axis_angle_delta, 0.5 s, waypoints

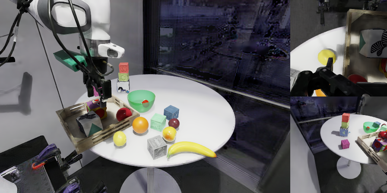R 369 -35 187, -12 5 -99, 0 100 6, 88. Camera 178 -490 459, 60 64 -48, 72 -69 -1

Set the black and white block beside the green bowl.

position: -1.1 8.5 -9.0; rotation: -0.41 -0.87 -0.29 8.0
